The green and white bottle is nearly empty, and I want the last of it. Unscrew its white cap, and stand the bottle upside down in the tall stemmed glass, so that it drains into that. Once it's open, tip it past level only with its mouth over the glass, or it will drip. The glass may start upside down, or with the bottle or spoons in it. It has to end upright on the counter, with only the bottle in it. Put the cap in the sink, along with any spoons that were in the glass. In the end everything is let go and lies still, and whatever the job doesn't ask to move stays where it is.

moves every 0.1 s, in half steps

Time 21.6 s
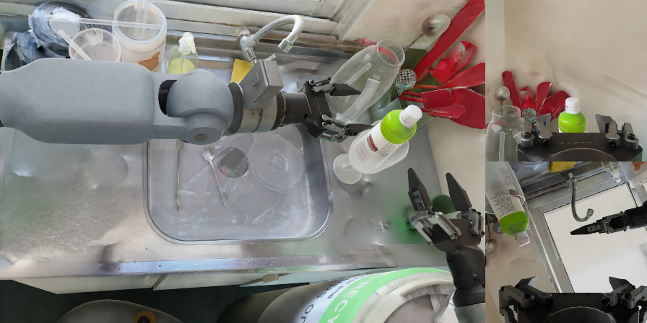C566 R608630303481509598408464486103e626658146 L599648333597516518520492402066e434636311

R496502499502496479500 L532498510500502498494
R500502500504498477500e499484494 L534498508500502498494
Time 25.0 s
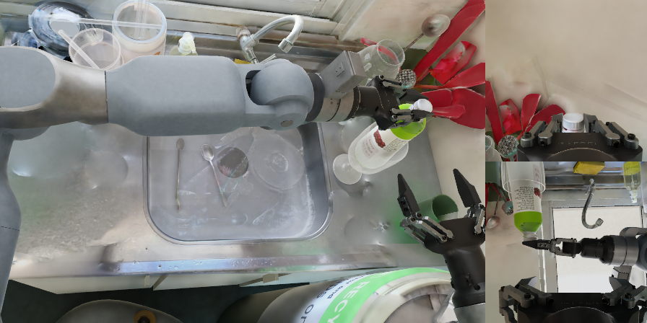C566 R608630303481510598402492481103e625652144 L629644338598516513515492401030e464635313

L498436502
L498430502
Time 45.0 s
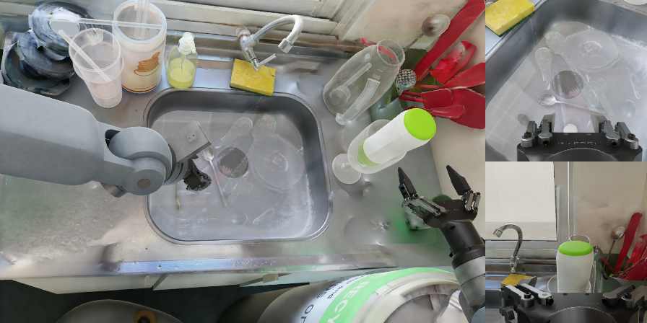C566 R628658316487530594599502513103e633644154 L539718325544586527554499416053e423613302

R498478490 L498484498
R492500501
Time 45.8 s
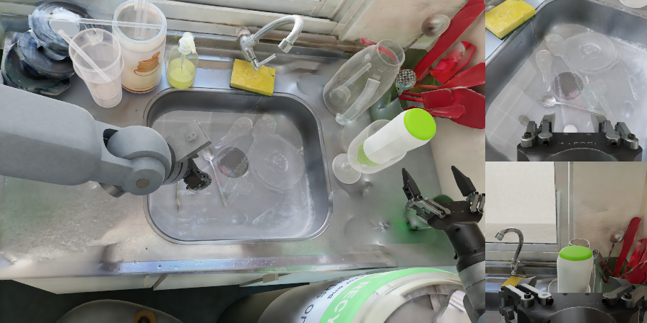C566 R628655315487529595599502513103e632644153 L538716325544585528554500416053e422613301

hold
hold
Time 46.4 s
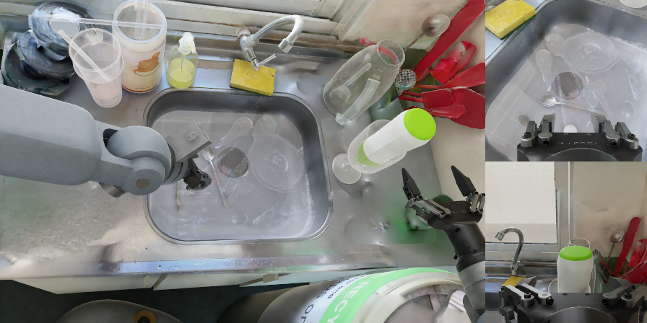C566 R628655315487529595599502513103e632644153 L538716325544585528554500416053e422613301

hold
hold
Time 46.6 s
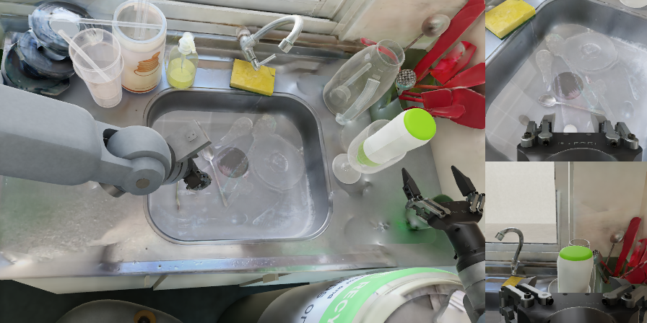C566 R628655315487529595599502513103e632644153 L538716325544585528554500416053e422613301

done
